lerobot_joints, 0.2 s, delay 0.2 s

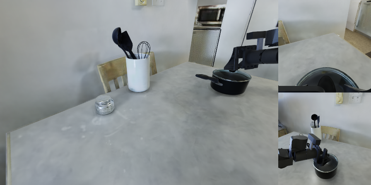R joints -26 128 87 23 0 1, 562 -275 118, 86 -42 -30, -44 -90 -1, 74. Camera 377 489 360, 67 -56 -50, -66 -75 -4
{"j1.pos": -26.2, "j2.pos": 127.9, "j3.pos": 87.0, "j4.pos": 23.2, "j5.pos": -0.2, "j6.pos": 0.9, "grip.pos": 100}

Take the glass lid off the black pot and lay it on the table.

{"j1.pos": -26.1, "j2.pos": 128.6, "j3.pos": 88.2, "j4.pos": 23.0, "j5.pos": -0.1, "j6.pos": 1.0, "grip.pos": 100}
